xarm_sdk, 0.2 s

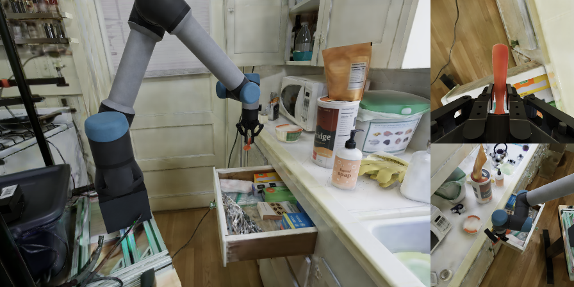R 583 71 19, -1 0 -100, 71 -70 -1, 17. Camera 11 -694 384, 42 83 -37, 88 -47 -4
arm.set_servo_cartesian([582.6, 70.6, 19.3, -179.5, 0.4, 45.6])
arm.set_gripper_position(167)

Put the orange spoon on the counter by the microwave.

arm.set_servo_cartesian([592.3, 115.9, 63.7, -179.9, -0.1, 45.2])
arm.set_gripper_position(0)
